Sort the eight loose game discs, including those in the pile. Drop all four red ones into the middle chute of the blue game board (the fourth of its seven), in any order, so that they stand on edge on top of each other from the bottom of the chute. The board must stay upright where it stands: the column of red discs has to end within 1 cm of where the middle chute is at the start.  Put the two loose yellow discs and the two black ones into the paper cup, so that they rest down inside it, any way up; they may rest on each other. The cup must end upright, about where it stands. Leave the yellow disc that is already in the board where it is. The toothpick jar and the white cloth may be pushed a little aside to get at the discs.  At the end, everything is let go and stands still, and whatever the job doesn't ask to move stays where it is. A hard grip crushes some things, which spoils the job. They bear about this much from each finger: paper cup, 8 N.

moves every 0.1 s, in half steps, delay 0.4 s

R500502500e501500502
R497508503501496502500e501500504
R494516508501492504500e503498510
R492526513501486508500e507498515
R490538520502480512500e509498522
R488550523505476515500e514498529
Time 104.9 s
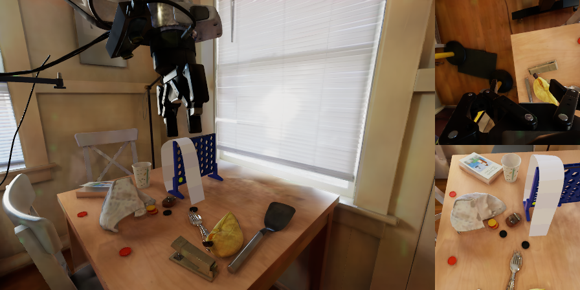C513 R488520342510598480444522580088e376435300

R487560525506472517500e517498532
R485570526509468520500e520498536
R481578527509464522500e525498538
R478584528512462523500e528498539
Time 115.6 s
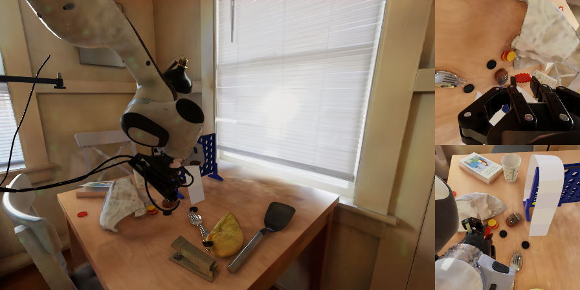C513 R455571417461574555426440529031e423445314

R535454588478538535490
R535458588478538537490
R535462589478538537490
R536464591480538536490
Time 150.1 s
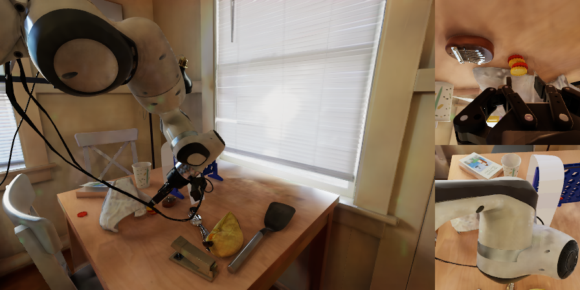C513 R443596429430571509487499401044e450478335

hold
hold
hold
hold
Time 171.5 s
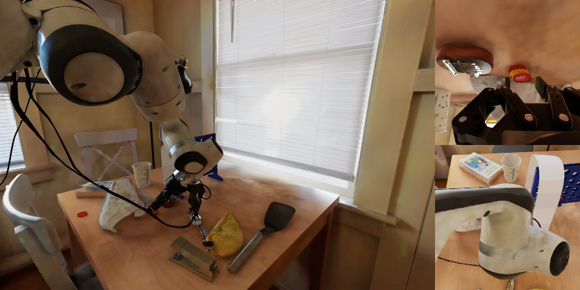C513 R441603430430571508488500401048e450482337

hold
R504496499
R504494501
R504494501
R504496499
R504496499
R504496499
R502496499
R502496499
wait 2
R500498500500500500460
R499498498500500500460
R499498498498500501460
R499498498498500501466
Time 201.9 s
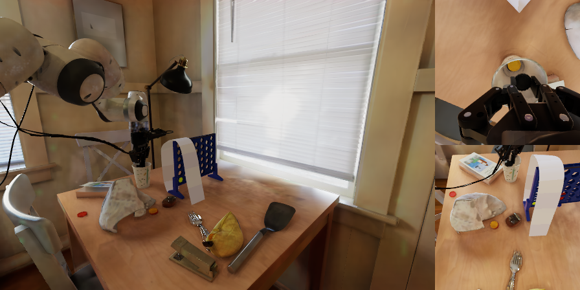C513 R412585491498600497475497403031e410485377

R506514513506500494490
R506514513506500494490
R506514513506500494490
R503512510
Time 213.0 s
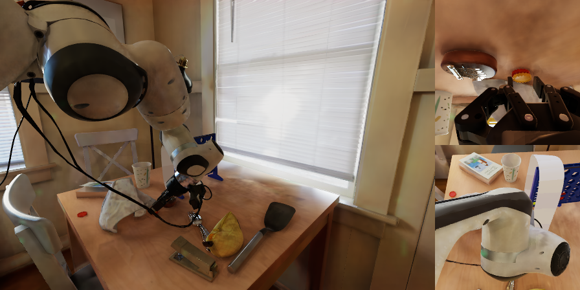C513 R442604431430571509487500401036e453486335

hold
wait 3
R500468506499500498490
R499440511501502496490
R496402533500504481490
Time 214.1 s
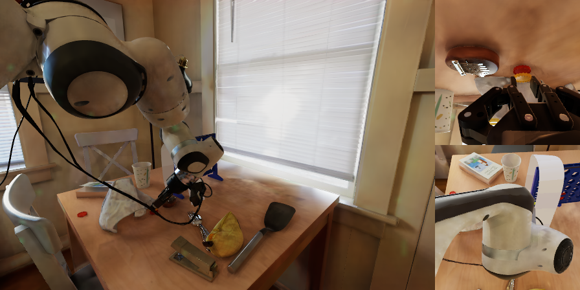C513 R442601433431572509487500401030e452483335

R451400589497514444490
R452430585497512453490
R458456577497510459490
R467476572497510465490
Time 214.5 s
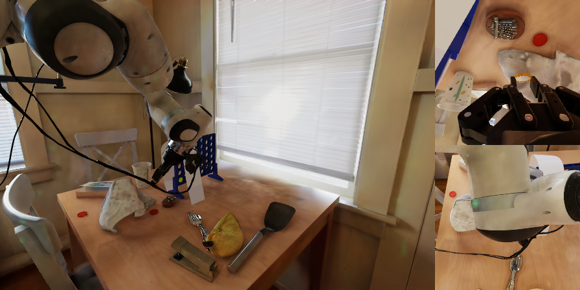C513 R441583443442581511484501401030e445472337

R486492555499508477490
R485498564500508481490
R483502571498506482490
R472504583498506480490
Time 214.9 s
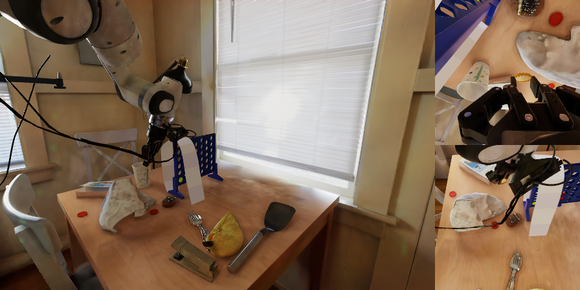C513 R430568459466593509480503402030e429460344

R471506573498504486490
R465514574496504487490
R466522576494504487490
R468528582491506486490
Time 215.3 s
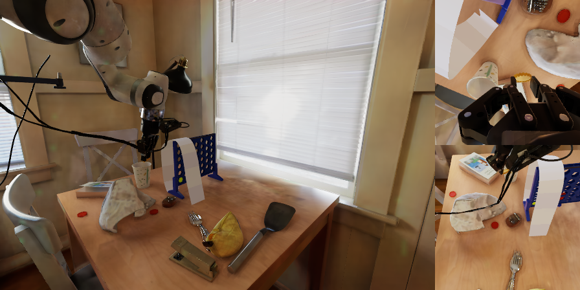C513 R426565467478597508478503402030e423460350

R471528573492504490490
R476536567492504490490
R483542558495504491490
R489544550496504493490
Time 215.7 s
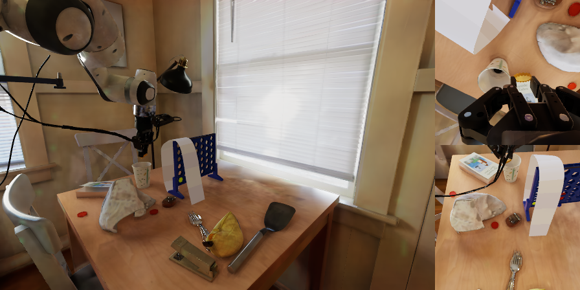C513 R420564477487599506477503403030e418463358

R491542543496504495490
R493538536497504497490
R495532531497502497490
R496530527
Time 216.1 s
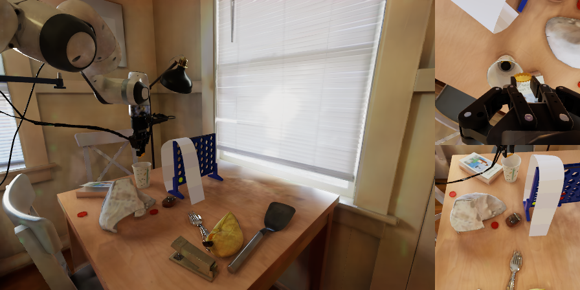C513 R416566484494600503477502403030e414469366

R495530525497502497490
R495530525
R495530523497502497490
R496528520
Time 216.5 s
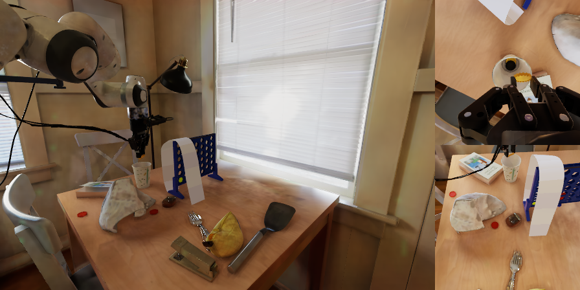C513 R414569489498600502476501403030e411474371

R499524515
R501522510
R502520508
R504520505
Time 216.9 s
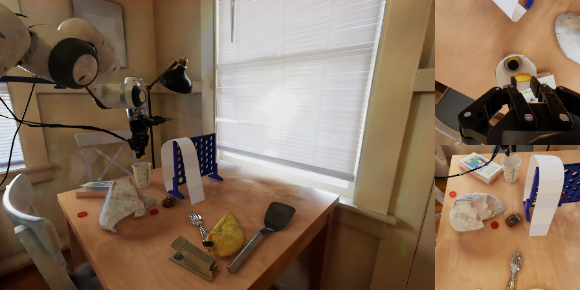C513 R413570491500600500475501403030e410477373

R502520506
R501520504
R499514504
R499508504
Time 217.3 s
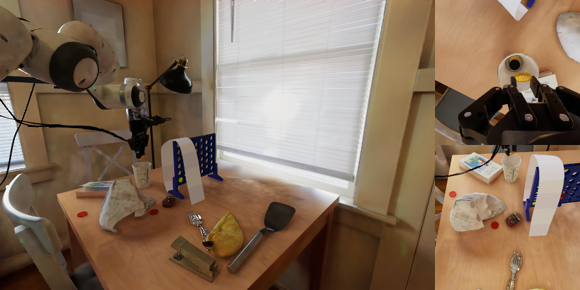C513 R412571492501600500475500403030e409478375

hold
R501496502
R500496500
R501496497
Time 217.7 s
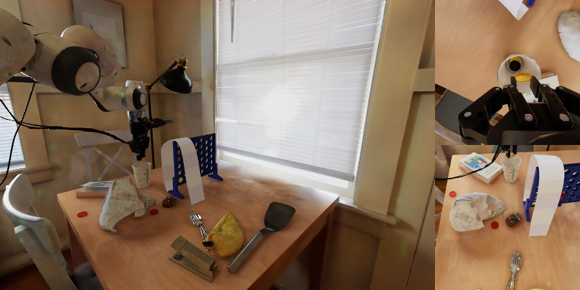C513 R413574492500600499475499403030e409480375

hold
hold
hold
hold
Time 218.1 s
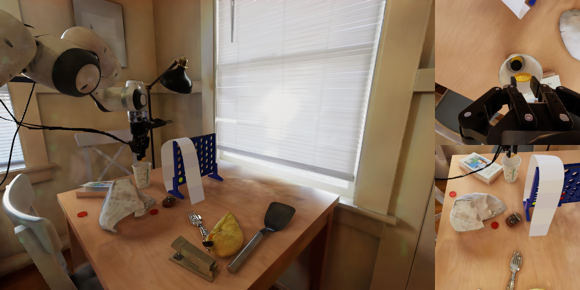C513 R413574493500600500475500403030e409481376

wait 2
R501518496
R501536496
R499552496
R498558501
R496558506
R495548510
R494540513
R494532513
R494528513
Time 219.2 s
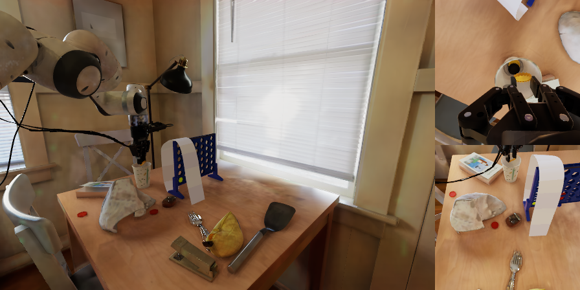C513 R413579491501600498475498403030e409482376

R495528512
R495524512
R495526512
R495526512
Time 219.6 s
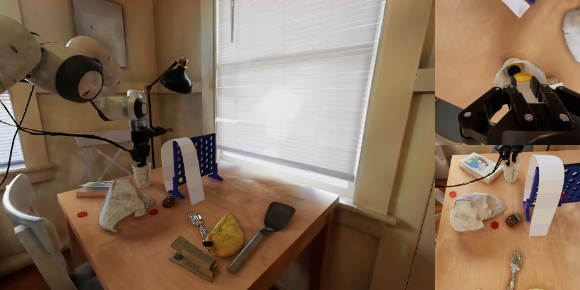C513 R413584491501600497475498403030e410484377

R495522512
R495518512
R494514513
R494512513
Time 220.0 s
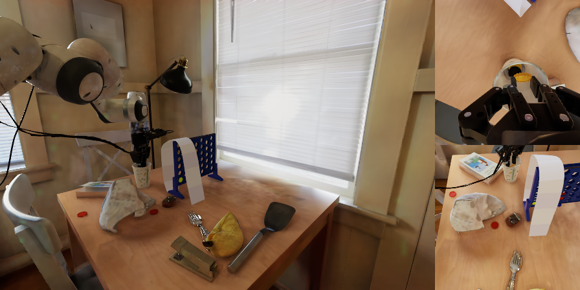C513 R413586491501600497475498403030e410485378

R494510508
R497508505
R498504501
hold
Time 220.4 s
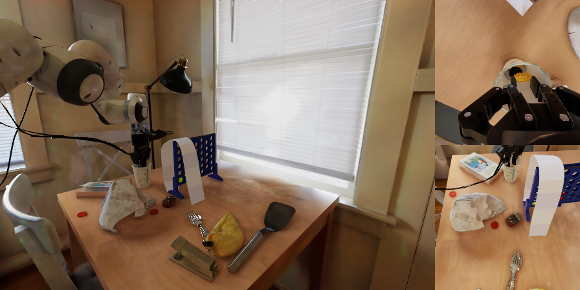C513 R413587492501600498475498403030e410486378

hold
hold
hold
hold
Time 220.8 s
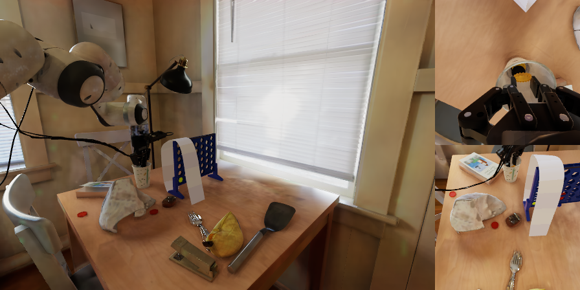C513 R413589493500600500475500403030e410487378

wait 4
R501496497500500500514
R501496497500500500508
R501496497500500500508
hold
hold
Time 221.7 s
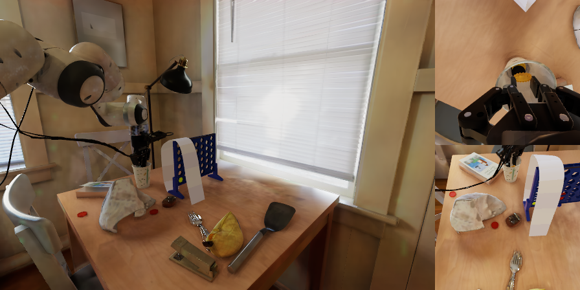C513 R412589493500600500475500403030e410487378

hold
hold
hold
hold
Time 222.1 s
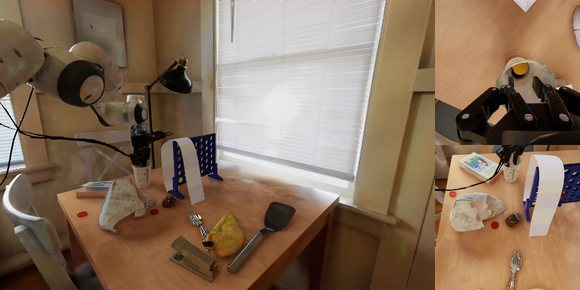C513 R412588493500600500475500403038e410486378

hold
R499458503
R499416503
R501378491501500504500
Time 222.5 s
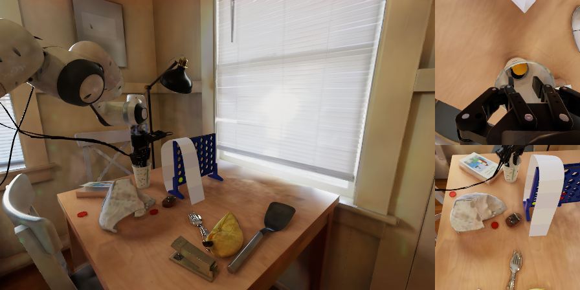C513 R413588492501600500475500403038e410486378

R505356475499498509500
R514378447500498519515
R523410423500494525515
R530444410499492530511
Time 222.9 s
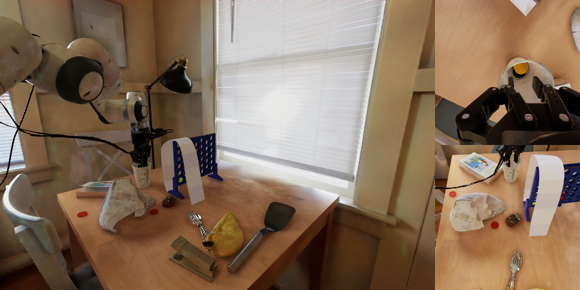C513 R413585493501600501475501403038e410485377

R534472403501492529500
R532488403505492528500
R528494407507492527500
R527502407509490527500
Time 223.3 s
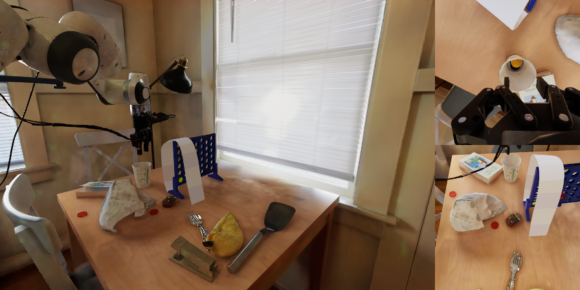C513 R416566491497600504474503404051e412474371

R528504411509490527500
R527508415511492526500
R526514420511492526500
R528518424511492526500
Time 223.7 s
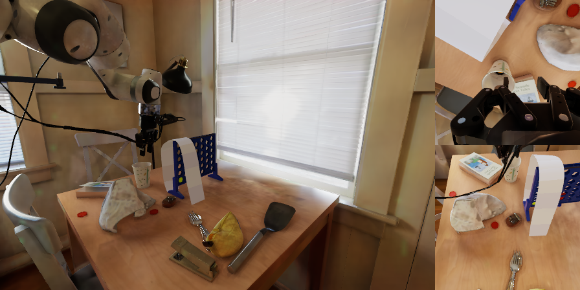C513 R425564475483598505475500403053e421465358

R527518428512492525500
R527524434512490525500
R526526439513490527500
R526530445511490528500
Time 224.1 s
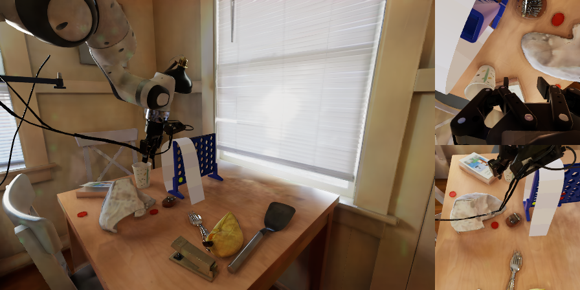C513 R431567461471596506477499403053e426460348

R525536454512492530500
R523542461511490534500
R520546466512490536500
R518552471511490541500
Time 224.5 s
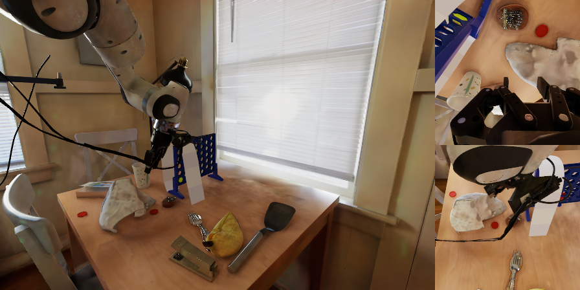C513 R437573448461592507479499402053e432460341

R517556474511490541500
R517554482511490541500
R515538499511492534500
R508534512511494528500
